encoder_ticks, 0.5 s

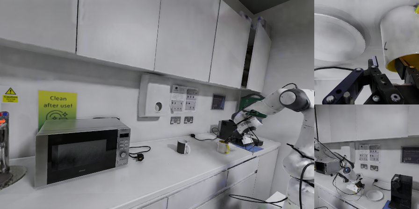R joints -16 -2 -6 -140 75 163 -92, 537 -220 97, 64 3 -77, -4 100 1, 36. Camera -132 960 489, 86 -50 -9, -49 -87 10
1870,2026,1983,459,2899,3907,1000,36

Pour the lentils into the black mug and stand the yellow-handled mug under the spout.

1877,2053,1986,474,2947,3918,957,36
